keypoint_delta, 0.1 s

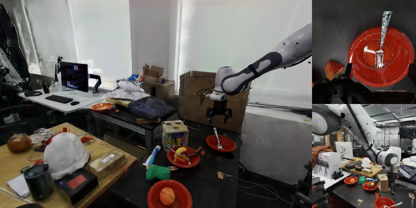R 389 444 845, 1 100 -1, 100 -1 -2, 88. Camera 604, 0 35 94, 100 -1 0

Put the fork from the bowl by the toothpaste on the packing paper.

R499500506496498500496500503
